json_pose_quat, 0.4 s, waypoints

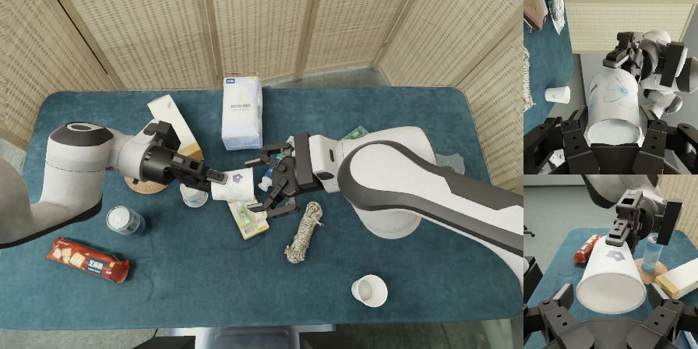R 422 -26 266, -3 88 -47, 100 3 -1, 85. L 427 32 269, -32 -95 0, 1 0 100, 57. Camera 230 -35 876, 33 -2 -94, -3 -100 2
{"right": {"position": [0.422, -0.026, 0.266], "rotation": [0.370, -0.599, -0.615, -0.355], "gripper": 0.085}, "left": {"position": [0.427, 0.032, 0.269], "rotation": [0.698, 0.698, -0.109, -0.118], "gripper": 0.057}}

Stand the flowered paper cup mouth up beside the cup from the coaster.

{"right": {"position": [0.422, -0.010, 0.258], "rotation": [0.373, -0.597, -0.613, -0.358]}, "left": {"rotation": [0.698, 0.698, -0.108, -0.118]}}
